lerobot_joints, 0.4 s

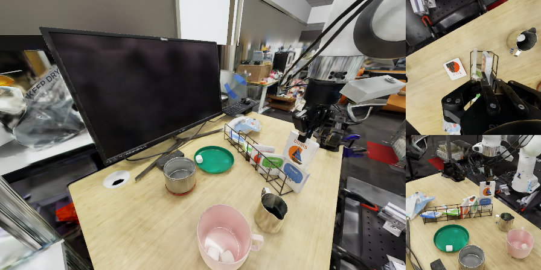R joints -40 -34 47 -152 27 123 9, 378 40 225, -2 -4 -100, 44 89 -5, 12. Camera 356 515 444, 58 -63 -51, -73 -68 1
{"j1.pos": -40.5, "j2.pos": -34.2, "j3.pos": 47.4, "j4.pos": -152.0, "j5.pos": 27.3, "j6.pos": 123.3, "j7.pos": 9.2, "grip.pos": 13}

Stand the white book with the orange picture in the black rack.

{"j1.pos": -43.7, "j2.pos": -26.5, "j3.pos": 53.8, "j4.pos": -155.3, "j5.pos": 27.8, "j6.pos": 134.7, "j7.pos": 10.0, "grip.pos": 1}
